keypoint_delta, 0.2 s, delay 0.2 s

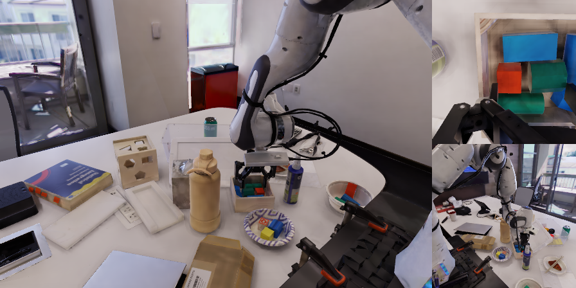R 146 589 795, 1 100 0, -100 1 -9, 75. Camera 639, 1 47 88, 100 -2 0

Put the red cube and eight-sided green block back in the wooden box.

R505498497497501500497499499
